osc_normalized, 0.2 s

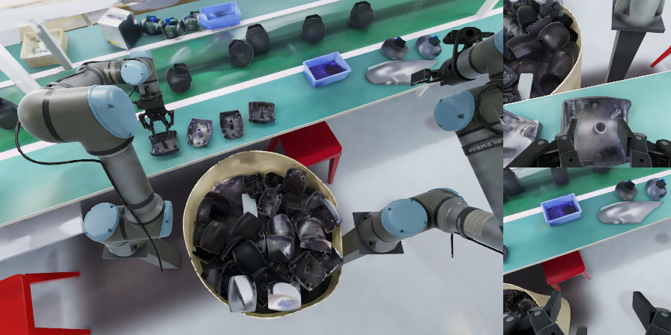R 367 -537 425, 47 0 -88, 0 -100 0, 88. L 398 374 101, -60 -8 -79, -13 99 0, 53. Camera -239 13 1098, 43 -1 -90, -1 -100 0

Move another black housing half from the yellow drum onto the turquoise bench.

[0.000, 0.000, 0.000, 0.000, 0.000, 0.000, -1.00, -0.022, -0.011, 0.076, -0.035, 0.095, 0.009, -1.00]
